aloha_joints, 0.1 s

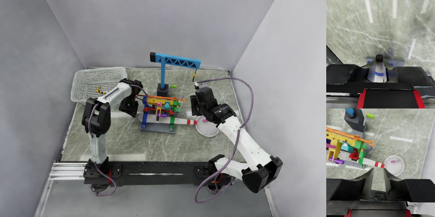R joints 28 66 66 -47 15 13, 277 -195 226, 70 9 -71, 16 -99 4, 32. L joints -24 117 93 -77 -10 -107, 321 158 70, -10 22 -97, 98 -12 -13, 22. Camera -150 -2 952, 50 -2 -86, 0 -100 2
[-0.421, 2.035, 1.628, -1.345, -0.170, -1.869, 0.25, 0.496, 1.147, 1.153, -0.827, 0.260, 0.225, 0.37]

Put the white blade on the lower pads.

[-0.417, 2.044, 1.620, -1.357, -0.166, -1.873, 0.00, 0.617, 1.317, 1.316, -0.963, 0.369, 0.471, 0.37]
